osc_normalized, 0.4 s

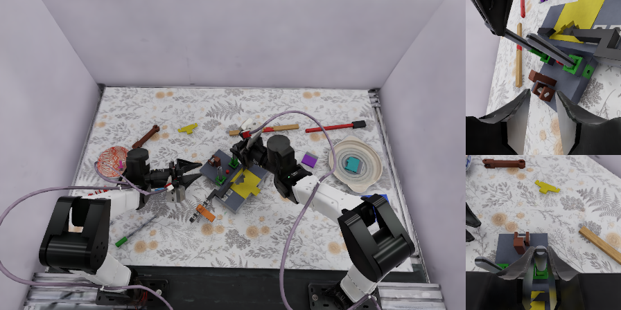R 411 19 151, 59 76 -25, 79 -61 1, 14. L 350 132 104, 20 -97 -17, -70 -2 -71, 30. Camera -5 10 909, 46 2 -89, 2 -100 0

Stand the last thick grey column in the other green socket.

[-0.002, -0.002, -0.003, 0.000, 0.000, 0.000, 1.00, 0.000, 0.000, 0.000, 0.000, 0.000, 0.000, 0.33]
